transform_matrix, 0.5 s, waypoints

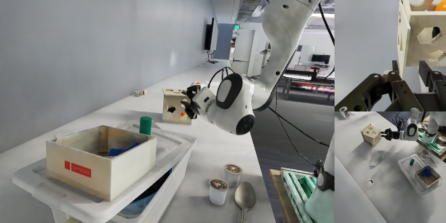R 505 -251 144, 67 -74 0, 0 1 -100, 37. Camera 354 611 341, 24 -93 -29, -96 -27 7
matrix: -0.744 0.002 0.668 0.505 -0.668 0.005 -0.744 -0.251 -0.005 -1.000 -0.003 0.144; gripper: 0.037

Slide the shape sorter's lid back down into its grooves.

matrix: -0.749 -0.001 0.662 0.533 -0.662 -0.006 -0.749 -0.282 0.005 -1.000 0.003 0.142
